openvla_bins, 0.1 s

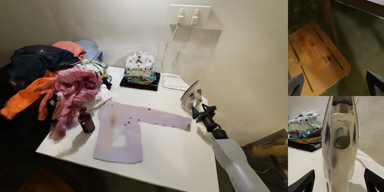R 336 65 886, -27 -72 64, 96 -17 20, 68. L -323 492 564, -41 1 91, 89 -20 41, 89. Base. Head -29 43. Camera 759, 0 -74 -68

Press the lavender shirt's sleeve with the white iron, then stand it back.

126 125 130 128 128 128 193 128 128 128 128 128 128 253 128 128 128 128 128
